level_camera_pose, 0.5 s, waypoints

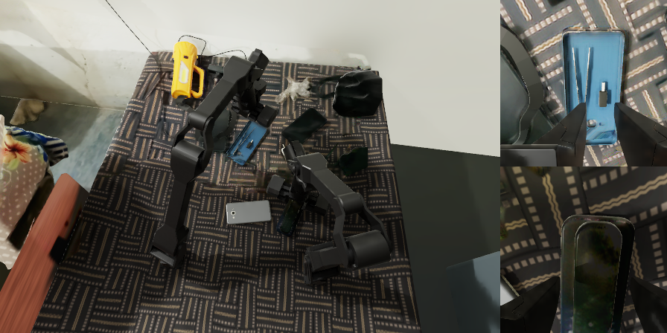R 163 845 347, 2 100 0, 91 -2 -41, 47. L 14 737 610, 11 97 19, 84 2 -54, 19. Camera 897, 2 87 50, 100 -2 0
R541711337502600500591498459047 L503684403511597519584502446019

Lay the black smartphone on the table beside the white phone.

R554704368501598519599496513068 L514689408526594523577494436014
